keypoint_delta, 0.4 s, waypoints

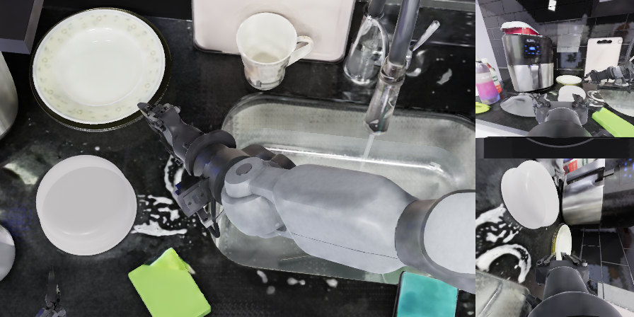R -145 1088 557, -57 50 66, -33 -87 37, 18. L -296 1037 287, -5 26 96, 100 -1 5, 89. Camera 1154, 0 92 40, 100 0 0

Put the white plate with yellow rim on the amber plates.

R537459461510534483485466512
